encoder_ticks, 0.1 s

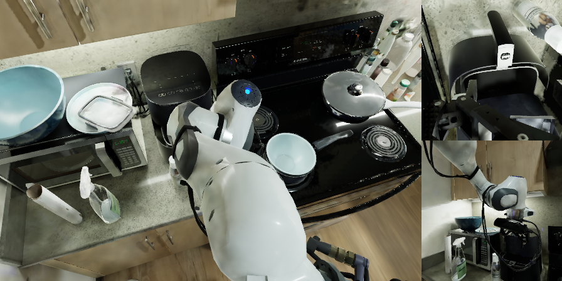R joints -24 2 2 -127 26 144 -29, 572 -187 284, 36 13 -92, 15 97 19, 87. Camera 146 -1 1007, 48 -23 -84, -43 -90 0
1777,2071,2072,601,2339,3684,1718,87

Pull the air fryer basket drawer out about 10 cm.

done
